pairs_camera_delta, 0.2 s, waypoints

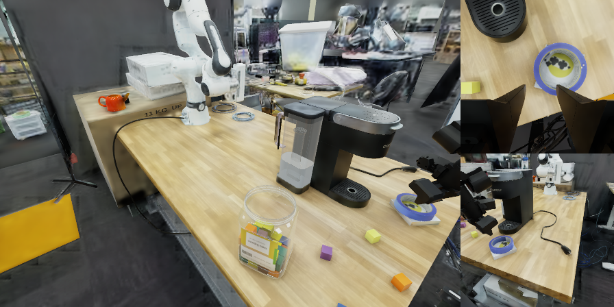R 559 133 639, -10 66 74, 95 -15 26, 42. Camera 541, -2 -87 -50

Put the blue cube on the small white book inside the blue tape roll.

position x=-52 y=+23 z=-34 rotation rx=-1.6 ry=-8.0 rz=-4.7 grip=-1
